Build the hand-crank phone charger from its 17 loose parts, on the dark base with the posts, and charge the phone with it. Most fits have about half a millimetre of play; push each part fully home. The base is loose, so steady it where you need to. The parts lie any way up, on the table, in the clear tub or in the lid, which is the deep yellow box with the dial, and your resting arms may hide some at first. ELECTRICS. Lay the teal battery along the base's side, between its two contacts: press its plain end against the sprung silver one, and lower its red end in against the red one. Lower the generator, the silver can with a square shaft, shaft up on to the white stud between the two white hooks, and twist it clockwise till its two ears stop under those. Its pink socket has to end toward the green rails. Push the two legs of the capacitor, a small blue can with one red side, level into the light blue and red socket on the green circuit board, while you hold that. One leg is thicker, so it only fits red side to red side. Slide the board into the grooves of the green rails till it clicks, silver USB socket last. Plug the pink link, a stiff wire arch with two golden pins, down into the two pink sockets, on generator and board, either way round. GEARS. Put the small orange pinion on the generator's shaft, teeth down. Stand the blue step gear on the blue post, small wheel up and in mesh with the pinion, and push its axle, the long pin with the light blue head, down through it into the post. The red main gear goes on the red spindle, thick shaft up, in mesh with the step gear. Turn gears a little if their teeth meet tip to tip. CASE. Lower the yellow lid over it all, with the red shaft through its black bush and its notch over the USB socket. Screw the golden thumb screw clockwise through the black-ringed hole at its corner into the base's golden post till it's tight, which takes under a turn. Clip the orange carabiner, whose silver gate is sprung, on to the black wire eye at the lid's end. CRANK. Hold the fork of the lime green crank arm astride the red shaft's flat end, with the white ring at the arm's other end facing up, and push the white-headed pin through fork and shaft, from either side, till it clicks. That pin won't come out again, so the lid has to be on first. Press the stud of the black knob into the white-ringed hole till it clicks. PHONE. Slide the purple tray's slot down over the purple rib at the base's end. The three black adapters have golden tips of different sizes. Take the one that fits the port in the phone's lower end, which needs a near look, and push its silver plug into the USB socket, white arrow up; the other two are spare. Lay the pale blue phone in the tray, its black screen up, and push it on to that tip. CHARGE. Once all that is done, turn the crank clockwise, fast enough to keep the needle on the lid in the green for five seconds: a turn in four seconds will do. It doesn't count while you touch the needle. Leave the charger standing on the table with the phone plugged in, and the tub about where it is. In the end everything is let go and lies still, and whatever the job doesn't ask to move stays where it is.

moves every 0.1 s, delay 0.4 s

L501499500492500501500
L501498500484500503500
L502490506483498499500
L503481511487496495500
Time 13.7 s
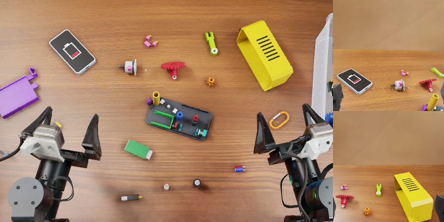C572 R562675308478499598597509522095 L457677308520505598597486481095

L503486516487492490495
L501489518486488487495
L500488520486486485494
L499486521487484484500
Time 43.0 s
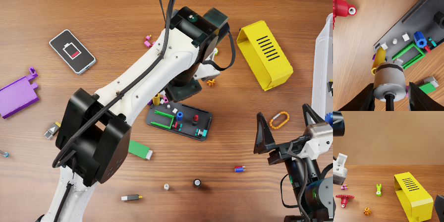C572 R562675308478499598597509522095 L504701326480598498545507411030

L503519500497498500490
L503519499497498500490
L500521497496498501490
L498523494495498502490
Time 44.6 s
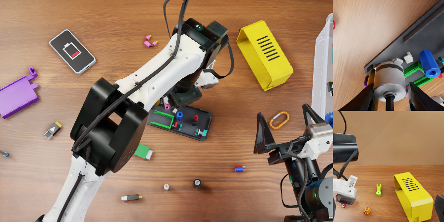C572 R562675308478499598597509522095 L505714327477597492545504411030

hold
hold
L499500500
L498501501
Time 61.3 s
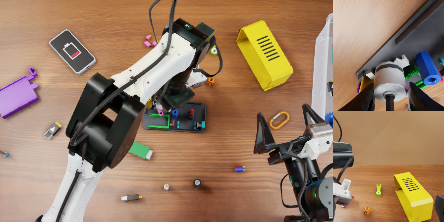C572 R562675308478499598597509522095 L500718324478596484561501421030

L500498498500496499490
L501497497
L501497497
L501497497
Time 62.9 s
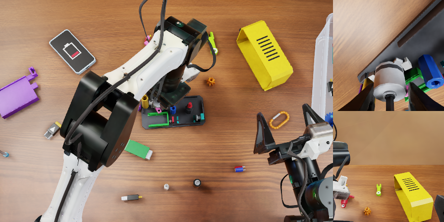C572 R562675308478499598597509522095 L498718326482597484572502431030

L503498498
L503498499
L503498499
L503498499
L503498499
L502498500500499499490
L501499500500497499490
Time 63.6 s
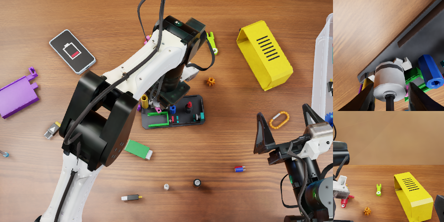C572 R562675308478499598597509522095 L498718326483597484573502432030

L501499500500495499490
L500500500500494499490
L500501499500494499490
L500501499500494500490
L500501498500495500490
L501501498500497500490
L502501498
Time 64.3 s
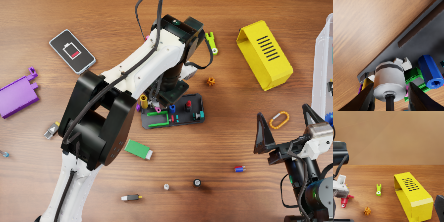C572 R562675308478499598597509522095 L498718326484597483576501435030

L502501498
L502501498
L502501498
L502501498
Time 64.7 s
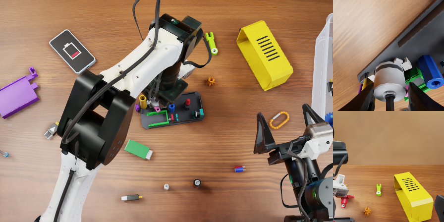C572 R562675308478499598597509522095 L497718327484597482578501437030

L502501498
L503501501500499502490
L504501503500499504490
L504502504500499505490
L503507508502501505490
L497510509503501506490
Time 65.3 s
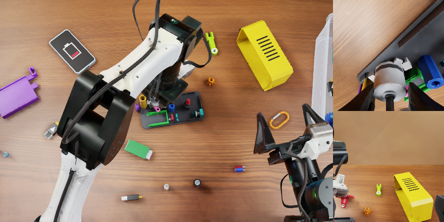C572 R562675308478499598597509522095 L497718327484597482578501438030

L493510508503501506490
L493510508503502505490
L493513507502502505490
L493516506501502506490
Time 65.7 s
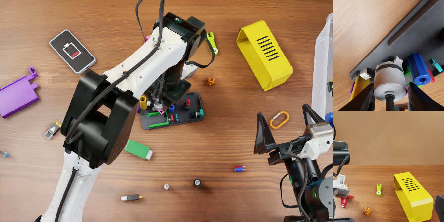C572 R562675308478499598597509522095 L499717325485596478580499440030

L493515505501502506490
L493515505501503506490
L493515505501503506490
L493515505501503506490
L493515505501503506490
L493515505501503506490
L493514504501503505490
L493514505501503505490
L493514504500503505490
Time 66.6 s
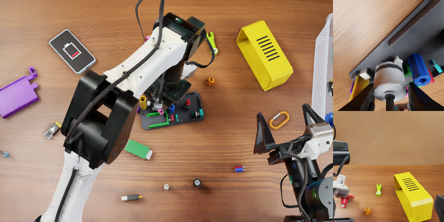C572 R562675308478499598597509522095 L499718325485596479581500441030

L496506501500501503490
L500499499500500500490
L500491503502500500490
L501484507504500500490
L498484510504500503490
L495485512504500507490
L496490514506501506490
L496497513506501506490
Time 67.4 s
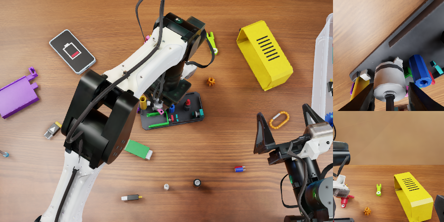C572 R562675308478499598597509522095 L499718325485596479581500442030

L494503509504502506490
L494505508504502506490
L494506507503502505490
L493507506503503505490
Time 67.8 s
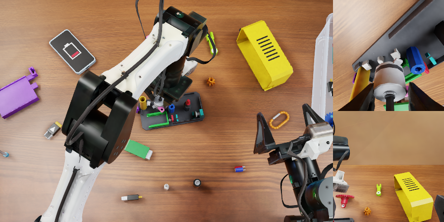C572 R562675308478499598597509522095 L500714325484596477582500443030

L493509506503503505490
L493511505503503506490
L494509507504503505490
L494507507503503505490
L494505507503503505490
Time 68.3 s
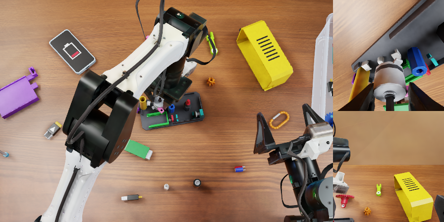C572 R562675308478499598597509522095 L499715324484596476583500444030

L494504508504503505490
L494504508504503505490
L494503508504503505490
L495503507503502504490
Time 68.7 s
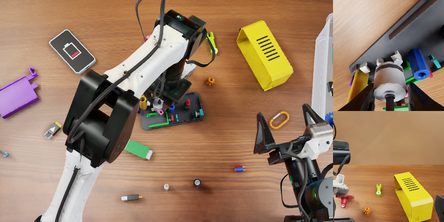C572 R562675308478499598597509522095 L499716324483596476583500444030

L497502506503502503490
L499500505502501502490
L499499503
L500499503
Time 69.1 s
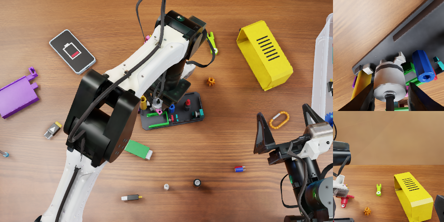C572 R562675308478499598597509522095 L498717325481595477582503443030

L500499502
L501498502
L501498501
L501498501
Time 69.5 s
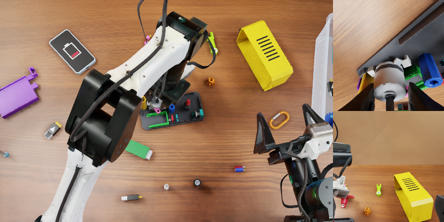C572 R562675308478499598597509522095 L497717325478595479581506442030

hold
hold
L501500500
L500501500500500498490
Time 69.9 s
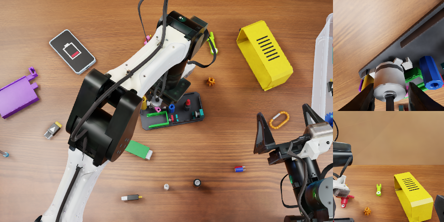C572 R562675308478499598597509522095 L498717326478595480581506442030

hold
L499502498
L498503497
L498503497
L497503496
L497503496
L497503496
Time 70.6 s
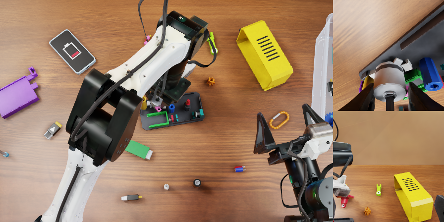C572 R562675308478499598597509522095 L498718327478596480581506442030

L497503496
L497503496
L498503496
L498503496
L498503496
L497503495
L497502495
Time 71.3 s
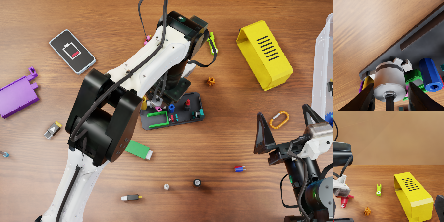C572 R562675308478499598597509522095 L498718327479596481581506442030

L497502494
L497502494
L497503494
L497503494
L497503494
L497503494
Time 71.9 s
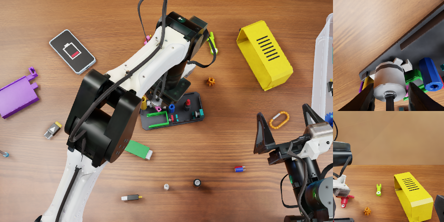C572 R562675308478499598597509522095 L498718327479596481581506442030

L497503494
L497503494
L497503494
L497503494
L497503494
L497503494
L498501497499500500490
L500500500500500500490
L499494498499499500490
L498489496498498499490
L498490497498498499490
L500490498
L501494500
L501497501
L501499502
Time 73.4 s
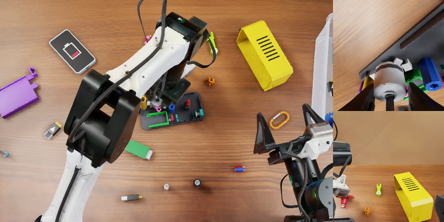C572 R562675308478499598597509522095 L498718326479596481581506442030

hold
hold
hold
hold
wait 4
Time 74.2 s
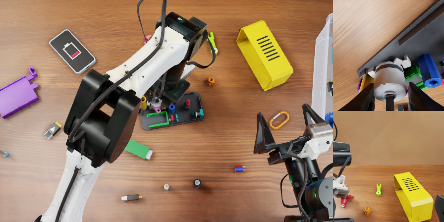C572 R562675308478499598597509522095 L497717326479596480581505442030

hold
hold
hold
hold
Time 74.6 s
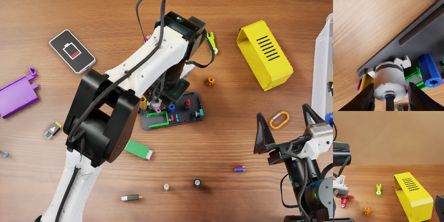C572 R562675308478499598597509522095 L497717326480596479582504443030

hold
L500499501
hold
L499500500
L498500500
hold
L499501499
L499502499
L499503499
L499504499
L499504498
L499504498
L498504497
L498504497
L498504497
L498504497
L498503497
L498503497
L499502498
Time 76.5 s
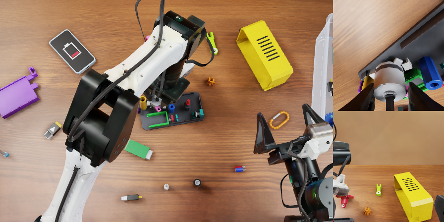C572 R562675308478499598597509522095 L498718327481596480582504443030

hold
hold
hold
L500502500500501499490
